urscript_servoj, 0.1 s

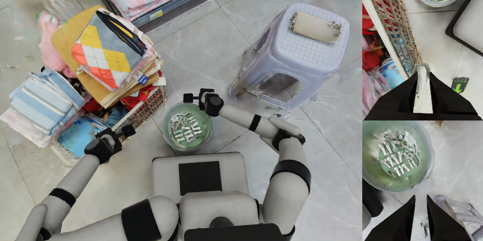R joints -37 26 -63 -101 -23 63 -59, 442 -52 236, 9 6 -99, 99 -12 8, 23. L joints -63 100 -84 -130 16 39 -40, 258 356 354, 5 1 -100, -90 -44 -5, 24. Camera 137 86 1249, 22 -2 -98, -8 -100 0
servoj([-0.6456, 0.4593, -1.0944, -1.7567, -0.4060, 1.1032, -1.0364]) # right
rq_move(189) # right
servoj([-1.1018, 1.7372, -1.4718, -2.2615, 0.2782, 0.6866, -0.6913]) # left
rq_move(186) # left

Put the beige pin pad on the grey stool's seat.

servoj([-0.6229, 0.4248, -1.0999, -1.7190, -0.4199, 1.0842, -1.0222]) # right
rq_move(191) # right
servoj([-1.1045, 1.7397, -1.4465, -2.2184, 0.2922, 0.6661, -0.7204]) # left
rq_move(202) # left
